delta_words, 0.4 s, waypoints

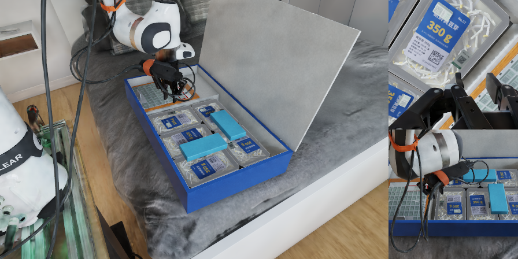R -150 530 811, -12 99 2, -88 -12 46, 36. Camera 682, -7 65 76, 99 11 0

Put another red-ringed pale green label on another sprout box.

R right 20 down 1 away 94 tipaway 4 ccw 39 open 1
